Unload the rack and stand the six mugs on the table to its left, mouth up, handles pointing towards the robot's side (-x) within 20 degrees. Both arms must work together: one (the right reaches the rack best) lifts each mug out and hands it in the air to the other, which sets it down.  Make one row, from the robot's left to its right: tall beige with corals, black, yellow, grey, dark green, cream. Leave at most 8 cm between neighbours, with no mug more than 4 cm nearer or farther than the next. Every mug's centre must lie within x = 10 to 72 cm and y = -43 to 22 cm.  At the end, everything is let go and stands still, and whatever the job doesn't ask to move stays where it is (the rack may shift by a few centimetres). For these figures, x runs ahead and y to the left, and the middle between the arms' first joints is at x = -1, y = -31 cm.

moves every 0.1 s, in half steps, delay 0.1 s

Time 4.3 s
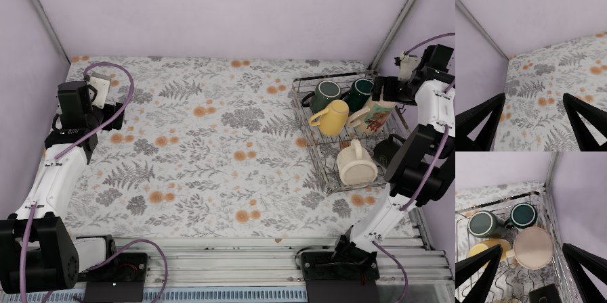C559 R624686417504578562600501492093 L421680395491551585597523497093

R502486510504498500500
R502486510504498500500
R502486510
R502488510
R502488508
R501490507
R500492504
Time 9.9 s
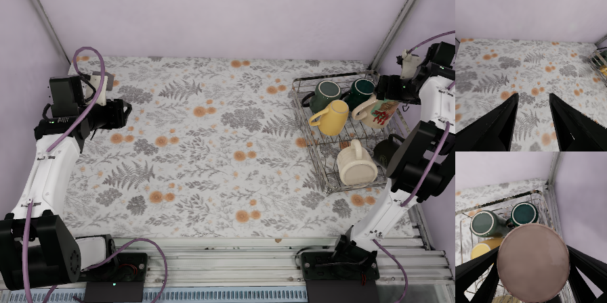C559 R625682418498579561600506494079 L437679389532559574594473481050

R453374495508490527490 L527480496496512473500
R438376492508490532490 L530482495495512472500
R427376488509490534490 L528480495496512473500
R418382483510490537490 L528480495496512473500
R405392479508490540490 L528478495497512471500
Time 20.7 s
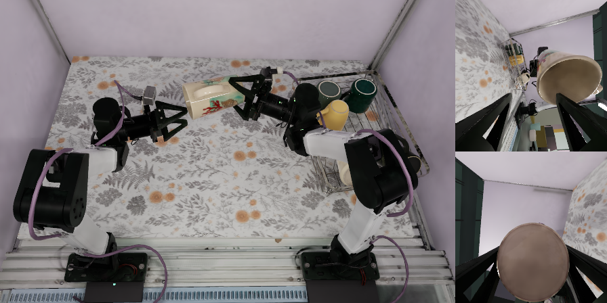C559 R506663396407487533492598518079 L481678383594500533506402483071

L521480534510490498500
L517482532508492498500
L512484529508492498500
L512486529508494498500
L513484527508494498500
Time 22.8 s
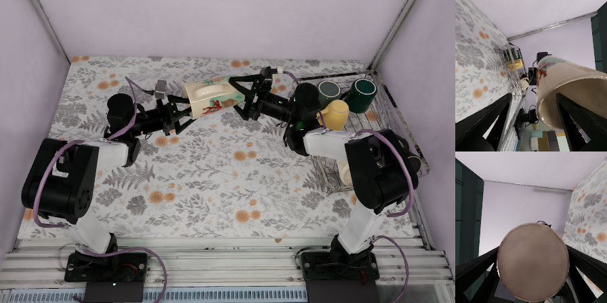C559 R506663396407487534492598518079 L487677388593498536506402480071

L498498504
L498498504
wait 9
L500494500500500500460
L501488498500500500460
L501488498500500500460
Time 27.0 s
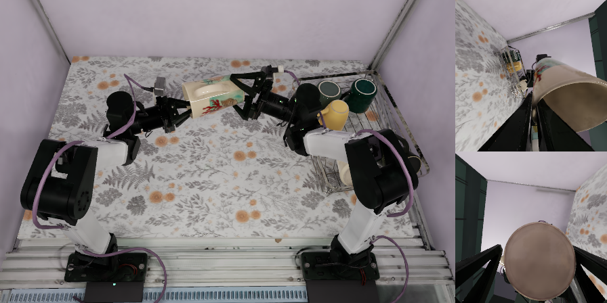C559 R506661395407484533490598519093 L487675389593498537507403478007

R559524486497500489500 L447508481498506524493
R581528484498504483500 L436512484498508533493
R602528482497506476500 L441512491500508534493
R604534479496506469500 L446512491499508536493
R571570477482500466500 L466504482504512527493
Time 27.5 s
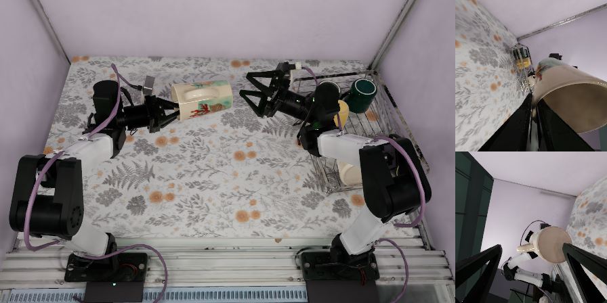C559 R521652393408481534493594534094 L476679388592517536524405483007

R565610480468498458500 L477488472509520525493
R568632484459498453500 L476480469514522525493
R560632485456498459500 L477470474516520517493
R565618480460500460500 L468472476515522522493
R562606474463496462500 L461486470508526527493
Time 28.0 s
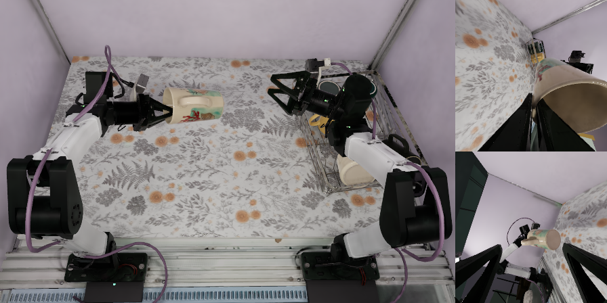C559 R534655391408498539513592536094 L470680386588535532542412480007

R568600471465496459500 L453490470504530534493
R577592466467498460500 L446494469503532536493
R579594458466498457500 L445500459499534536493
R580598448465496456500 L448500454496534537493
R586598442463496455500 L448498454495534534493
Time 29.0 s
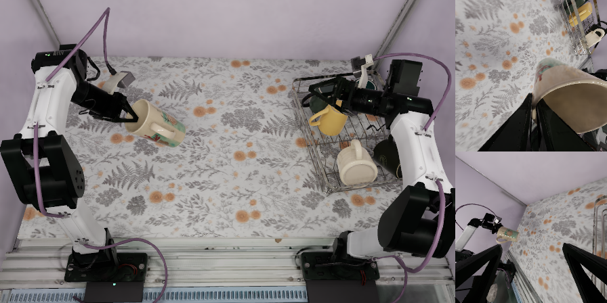C559 R565659390425539553562569538094 L443684381559580512575452453007

R581598421456498459500 L446488473522528527493
R574590422459496462500 L441484475525528529493
R575582424460498465500 L434480471524530531493
R575578427462498466500 L430480469522532530493
R577576428462498469500 L424488468518534530493
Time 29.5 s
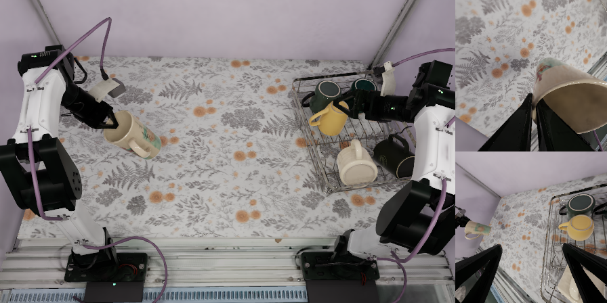C559 R583664386445561558583545533094 L429686379540591515574478436007

R574576429463498471500 L421494469513536530493
R549572433463496485500 L444492473509528521493
R544570435464496487500 L445492471506530519493
R544568435464496487500 L443494472504530518493
R542564439466498491500 L444494473503528515493
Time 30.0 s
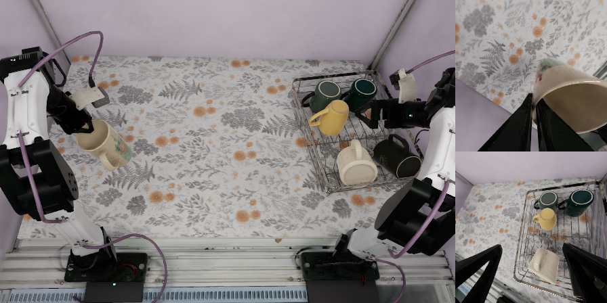C559 R599667383464571560593522529094 L414688376525596514563495423007

R546564439466498491500 L433498473500528518493
R546566440467498494500 L430504474496528516493
R549566442467498494500 L425508476493530517493
R549568442468498496500 L421520474488530514493
R544566447471496498500 L419528473482528513493
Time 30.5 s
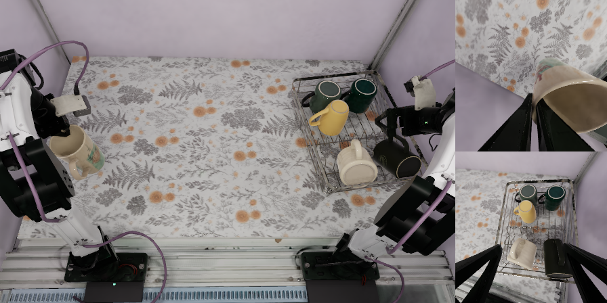C559 R613669380481577561597505524094 L398689373512599512551504414007

R539566448472496501500 L424528473481528510493
R530564453472494505500 L434528476484524509493
R521564457474494511500 L447526476486520506493
R510564460474494515500 L459524478489516503493
R501562460474494518500 L467522485490512502493
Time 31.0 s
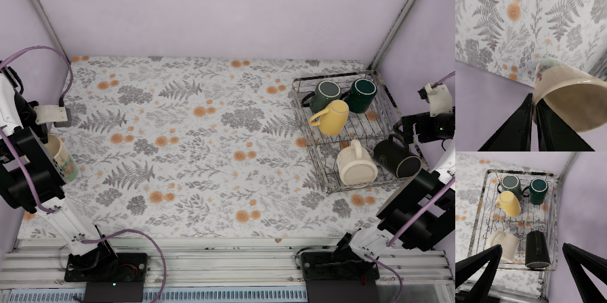C559 R625672377491579561597494523094 L384694370505600504539501408007

R489558462473494520500 L479516489493508501493
R483558464474494523500 L485516490493506501493
R480560465473496524500 L490516490496506500493
R480564465474496527500 L490518488496504500493
R480564465473496529500 L491524484496502500493
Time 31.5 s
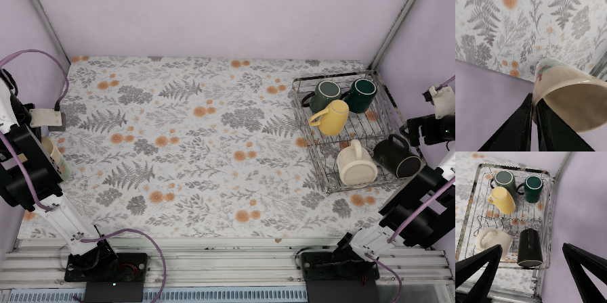C559 R629672377493579561597491524094 L380695371502600504534503406007

R479564466473496529500 L493528480494502499493
R477564467473496529500 L494528481494502499493
R472560467475496530500 L498518483494500499493
R469556465476496528500 L500512484494500499493
R467554464476496528500 L504508484493498496493
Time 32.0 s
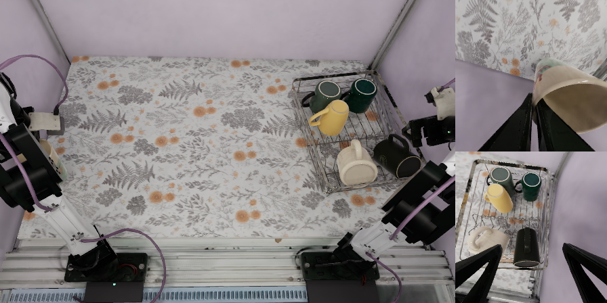C559 R631674378493580560597491524094 L378699371500600505532504405007

R465554463475496530500 L506508480493498496493
R463554462475496530500 L509508480491498495493
R463554462475498530500 L509508480491498495493
R463554462475498530500 L509508480491498495493
R463554462475498530500 L509508480492498494493
R462556461474498531500 L509508480492498494493
R462556461474498531500 L509508482494498494493
R462556461474498531500 L508508481494498494493
R462556461474498531500 L509508482494498494493
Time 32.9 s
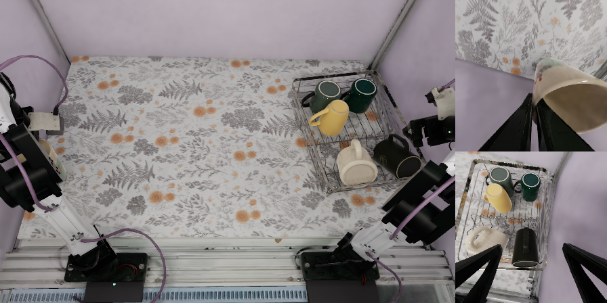C559 R631674378493580560596490524094 L378699371500600504532504405007

R462556461474498531500 L507506483493498496493
R461552463475498530500 L507504483493498496493
R458544464479496527500 L507504483493498496493
R457530466482496525500 L508504484494498494493
R461524468484498521500 L508504484494498494493
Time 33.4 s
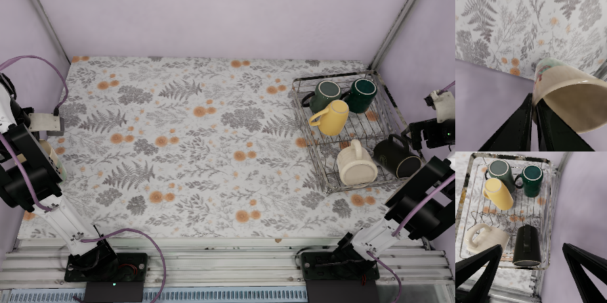C559 R632678377490582557597495525094 L378699370500600504532504405007

R460524469484498521500 L508504486494498494493
R461522472487498520500 L508504486494498494493
R461522472487498520500 L508504484493498496493
R461522472487498520500 L508504484493498496493
R461522472487498520500 L508504484493498496493
R461522472487498520500 L508504484494498494493
R464520474487498520500 L508504486494498494493
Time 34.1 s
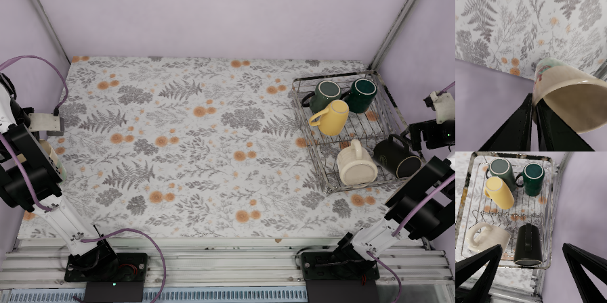C559 R631679376488583555597497525094 L378699370500600504532504405007

R469514477489498517500 L508504486494498494493
R477508483492498511500 L508504486494498494493
R484506487494500508500 L508504486496498495493
R488506489494500506500 L508504486496498495493
R488506489494500506500 L507504488495498497493
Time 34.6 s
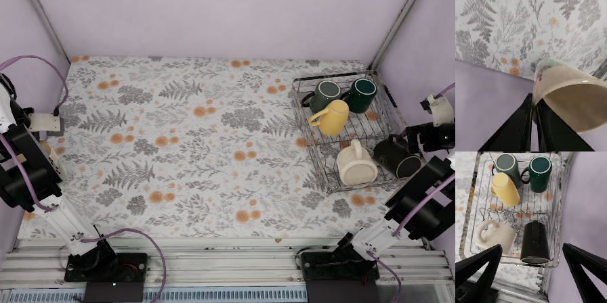C559 R628680375484583553597502526094 L378699370500600504532503405007

R487506491494500506500 L507504488495498497493
R488506489494500506500 L506502489
R488506489494500506500 L506502489
R488506489494500506500 L506514489
R488506489494500506500 L506524489
R488506489494500506500 L506524489
R489504492494500506500 L504522493
R492502494 L498518499501500503493
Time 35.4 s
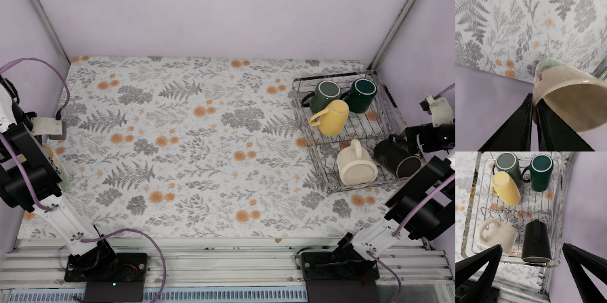C559 R627681374483584551597504525094 L379702368502600501532500405007

R495500497 L497520501
L498520499
L498516499
L499516502
L499512502
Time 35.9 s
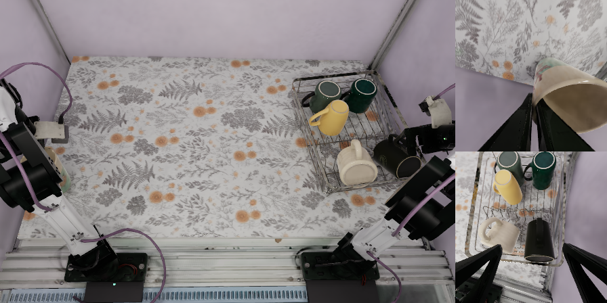C559 R627681373482584551597505525094 L379707368502600501532500405007

L500506500
hold
hold
hold
hold
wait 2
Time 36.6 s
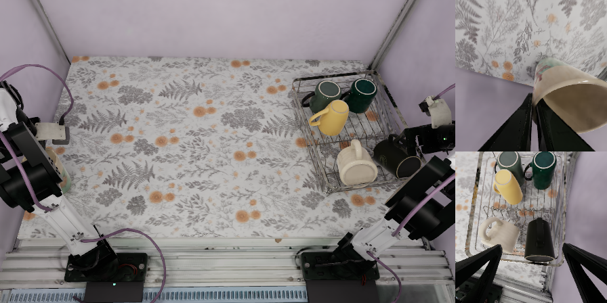C559 R627681373482584550597506525094 L379707368501600501532501405007

hold
hold
R504498502
hold
hold
R501496503
R501496503
R502496501
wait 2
R502510508502502496460
R504524514503504495460
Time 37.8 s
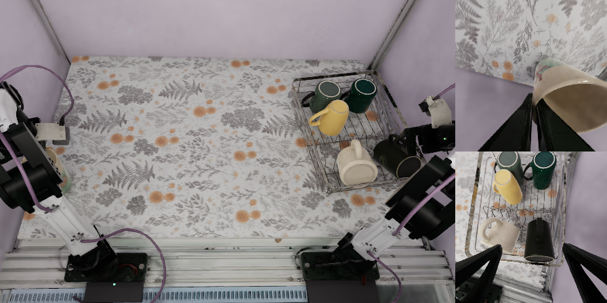C559 R627681373482584550597506525080 L379707368501600502532501405007

R508542523504506493465
R509556525502508492490
R509550525502508492494
R514540525501508489500
R515536522500508491500
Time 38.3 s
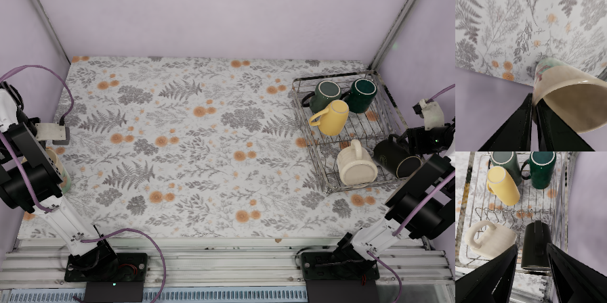C559 R627688377484584553597504524045 L379707368501600502532501405007

R516538517499506493500
R511540513498504495500
R510538510496504495500
R507534508496504495500
R507532508496504495500
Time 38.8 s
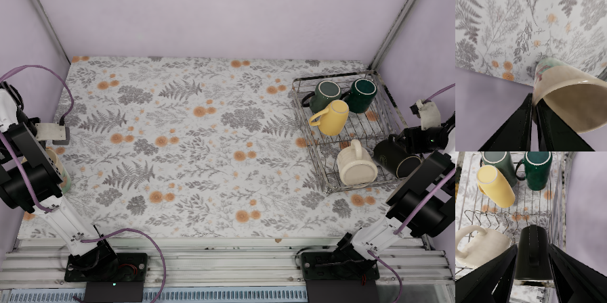C559 R629691380485583554597502523045 L379707368501600502532501405007

R507534508496504495500
R506532506495504497500
R504528502495504497500
R503524499495504497500
R502520496495504497500
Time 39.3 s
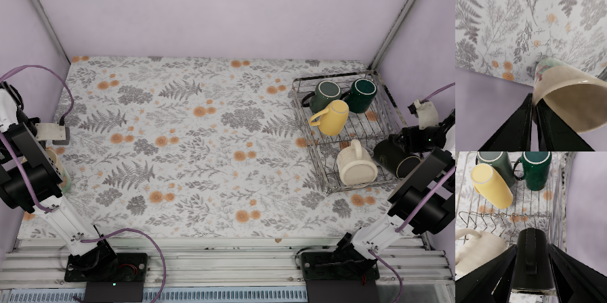C559 R629693382486583554597502523045 L379707368501600502532501405007

R502520496495504497500
R503520495495504497500
R503520495495504497500
R501520494495504497500
R501520494495504497500
R501520494495502497500
R503518495495502497500
R502518496495502497500
R502518496495502497500
R503518495495502497500
R503518495496502495500
R503516495496502495500
R503516495496502495500
R501516494496502495500
R501516494496502495500
R503516495496502495500
R501516494496502495500
R501516494496502495500
R501516494496502495500
R503516495496502495500
R503516495496502495500
R502514496
R501510498
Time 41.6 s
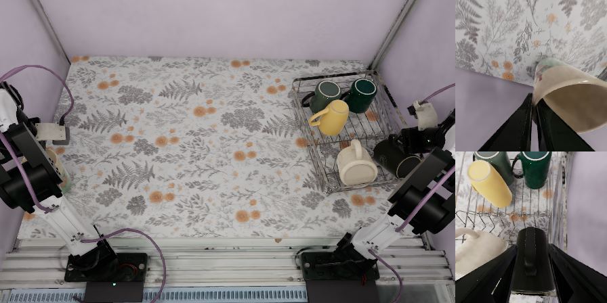C559 R629694381486583553598502522045 L379707368501600502532501405007

R501510498
R499510497
R500510496
R500510496496502498460 L500500500500500500540
R500510496496502498460 L500500500500500500540
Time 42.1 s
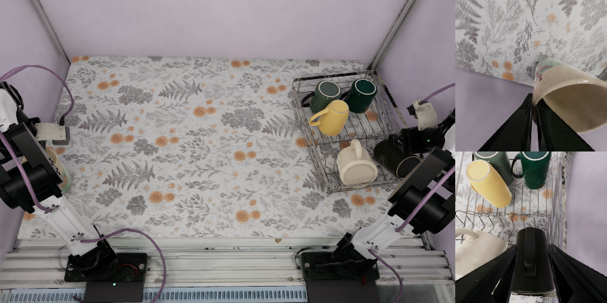C559 R629694381486584553597502522029 L379707368500600501532501405013

R499508497496502498471 L501500503500500500536
R502508496496502498486 L504502505502500496505
R502508496497502496486 L506502506
R502508496496502498486 L506502506
R502508496 L506502506503500495500
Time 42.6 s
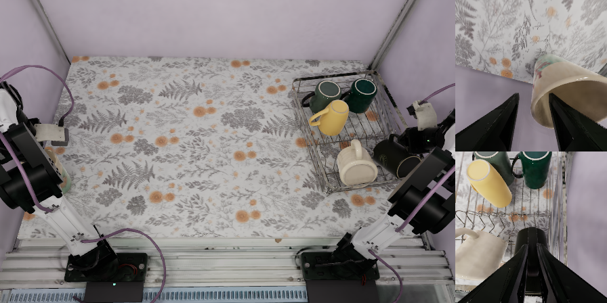C559 R629695381486584553597502522015 L378707367498600500532500405049

R502508496 L506502506503500495500
R502508496 L506502506503500495500
R502508496 L508502506503502495500
R502508496 L508496506503502495500
R502508496 L508490506503500495500
R502508496 L506486506
R501506503493502496490 L504480509505500496500
R498504508488502496490 L502476513506500497500
R498502512482502495490 L501472514506500497500
R499502515480502496490 L502472513506500497500
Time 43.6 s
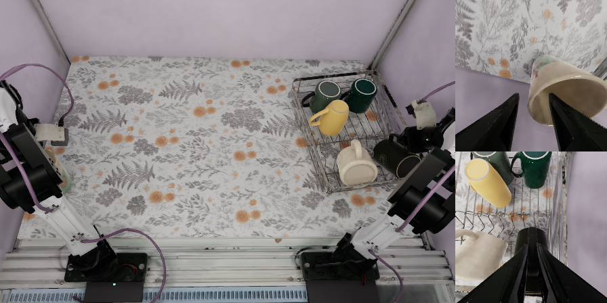C559 R629695382488585551598500522015 L378705366499600498532499405049

R501502512483502498490 L502478513506500497500
R502500510483502498490 L503480511506500497500
R502498510481502497490 L505478512506500497500
R501494512477502497490 L502474513506500497500
R501492512475502496490 L501472514508500498500
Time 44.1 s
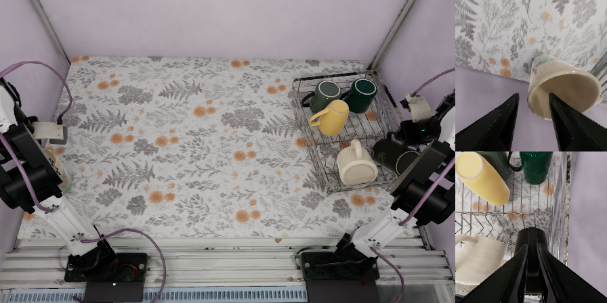C559 R628695386490591541598501522015 L378703366499600498532498405049

R502490510478502495490 L501474514508500498500
R503484499486502497490 L503480511506500497500
R505476491490502497490 L502480513506500497500
R507470488 L502480513506500497500
R507462490 L502482513508500498500
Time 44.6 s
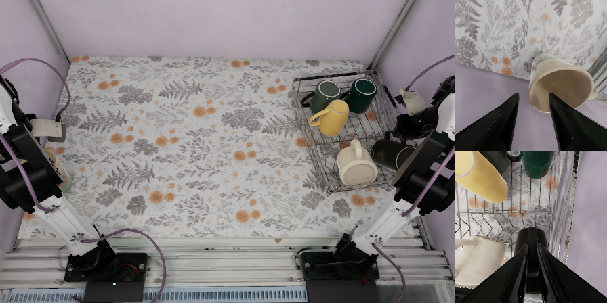C559 R628696386491595531597503522015 L378701366499600498532498405049

R508458493 L502484513506500497500
R507454495 L502484513506500497500
R507454495 L502482513506500497500
R506452494 L501482514508500498500
R506454497505500496490 L502486513506500497500
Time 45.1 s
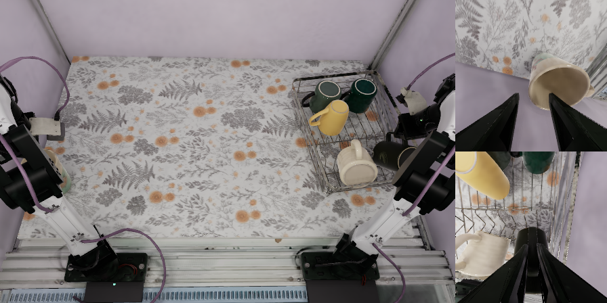C559 R627694385490595529598503522015 L378699366499600498532498405049

R506452497505500496490 L502486513506500497500
R509450496505500496490 L501482514508500498500
R509448496506500497490 L501482514508500498500
R507450495506500497490 L501482514508500498500
R507452495 L501480514508500498500
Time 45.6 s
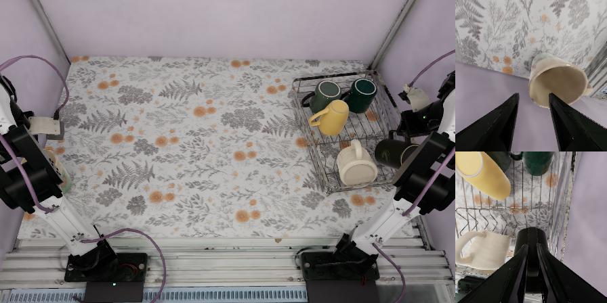C559 R628690385491595529598503522015 L378698366499600498532498405049

R506456494 L501482514506500497500
R506458497506500497490 L501484514506500497500
R506464497506500497490 L502488513506500497500
R506466497505500498490 L502492513506500497500
R508466498506500497490 L502494513506500497500
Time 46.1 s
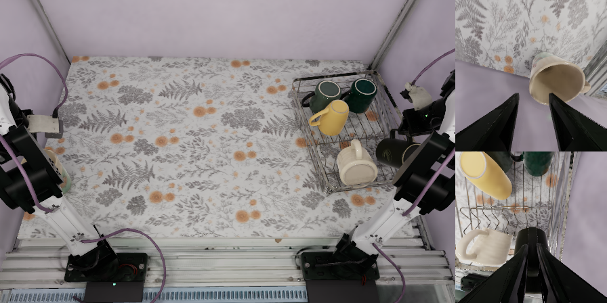C559 R627689384491596528598503521015 L378697366499600498532499405049

R509466500506500497490 L502494513506500497500
R509468500506500497490 L502494513506500497500
R509470500506500497490 L502494513506500497500
R509470500506500497490 L502494513506500497500
R509472500506500497490 L502494513506500497500
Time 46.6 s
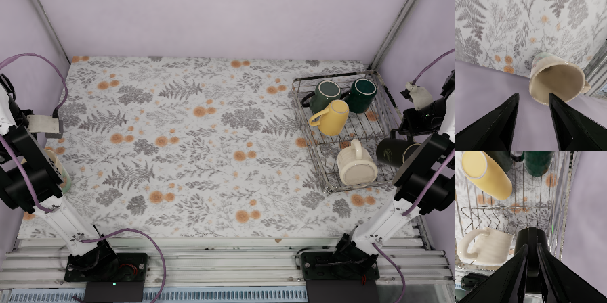C559 R627688384491596528598503521015 L378697366499600499532499405049

R509472500506500497490 L503494511
R509470500506500497490 L502498508
R509472500506500497490
R509472500506500497490
R509470500506500497490
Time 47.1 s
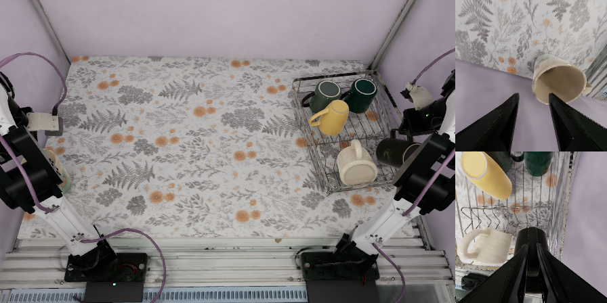C559 R627688384491596528598503521015 L379696368500600501532501405049

R509472500506500497490
R509472500506500497490
R509472500506500497490
R509472500506500497490
R507472499506500497490
R506474501506498497490
R503480499
R500484500
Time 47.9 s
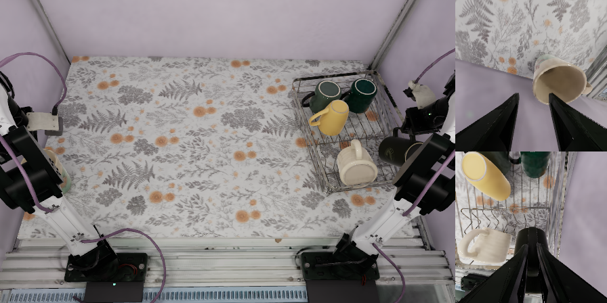C559 R628686384492595529598502521015 L379696368500600502532501405049

R500484500
R500484500
R500484500
R499466497 L517490502497498496500
R500446496 L531476505496496491500
R499420493506500497490 L558470511500492487500
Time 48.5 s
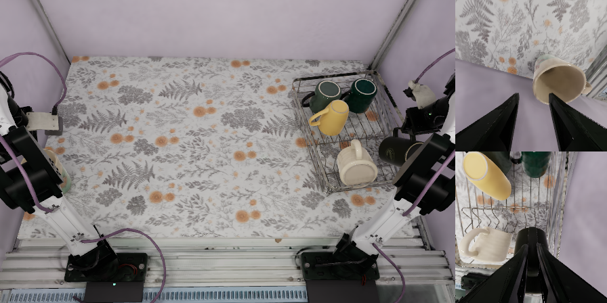C559 R628684384492595529598502521015 L379694368500600502533502406049

R495408488506498497490 L583472515504488484500
R491434486 L576486507501490485500
R483440482508496498490 L581480505506486485500
R478440481514492496490 L586476501508482484500
R477430483520490493490 L592474502509480482500
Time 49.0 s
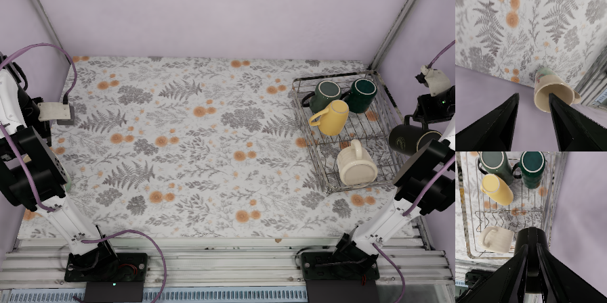C559 R628672383495594533598498521015 L391690372507600505537502407049

R465410486529484488490 L604474506510480478500
R455392487537480486490 L603476507509478475500
R446388491541476488490 L603482507505476473500
R437398496539470491490 L604482508502474471500
R430410499538466493490 L606480509501472469500
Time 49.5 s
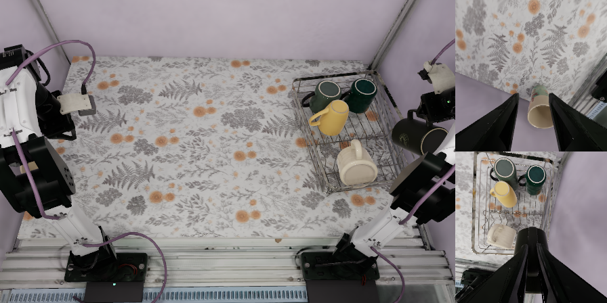C559 R624659380498589545596489527015 L408686376518598512545503411049

R427420504534464496490 L603480507499472468500
R415424507536460497490 L603478507498472465500
R406428506537456499490 L605476507496472461500
R413434506534460500490 L593480504496476466500
R404440505533456502490 L594478507491476461500
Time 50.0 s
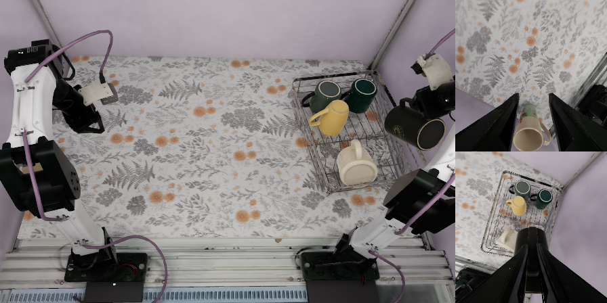C559 R612650379490583555589482543015 L426683379533593514556493418049

R397448506531452505490 L594476507490476459500
R414460508527458505490 L576478507492480464500
R408462507528454508490 L577478509489480462500
R402464504528452511490 L578478512486482458500
R416468505525458509490 L564482512488486464500
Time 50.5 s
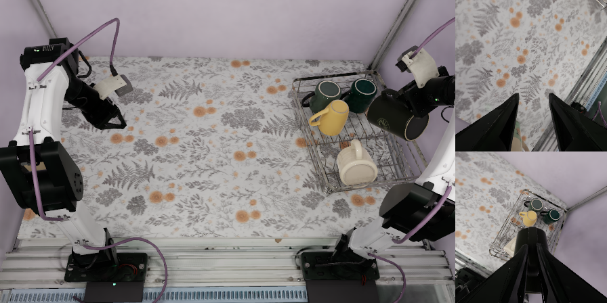C559 R599645379476577559578480559015 L438680380548586514562477425049

R405464504526454511490 L568486514485486460500
R401462503527450512490 L570486513482486457500
R417466503526458511490 L558486511485488465500
R406466502526454516490 L561486512482488461500
R400468501525452518490 L561484512481488458500
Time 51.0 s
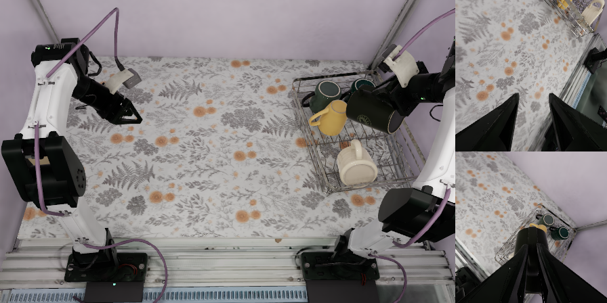C559 R587644380460572556565479573015 L448679381563577510561459432049

R414470499522458514490 L551484511485490465500
R402470500522454519490 L554484513481490463500
R401472499523452521490 L557482512481490460500
R416474500519458519490 L548484512484492466500
R406476502517454523490 L556482514489490460500
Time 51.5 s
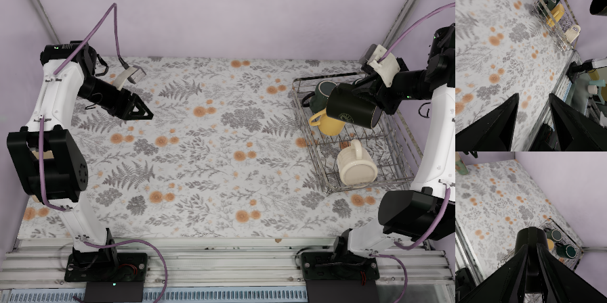C559 R573642379444567549548479585015 L456677383576565506556440442049

R402476504516452525490 L560480514494488456500
R415480507515458524490 L554484513497490460500
R405480508514454525490 L558480511498490458500
R401476506513454527490 L559466513504488454500
R410474504514458525490 L552466509506490460500
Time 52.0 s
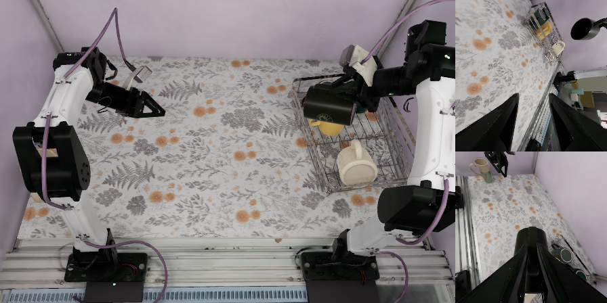C559 R561644379432563536532481593015 L464678385586550508547427451049

R400472505514456528490 L553462510507492456500
R399468503516456529490 L553458515508492455500
R405464504517460527490 L548464512508494459500
R398464504522458530490 L544464510509494462500
R397466506527458530490 L541458513510496464500
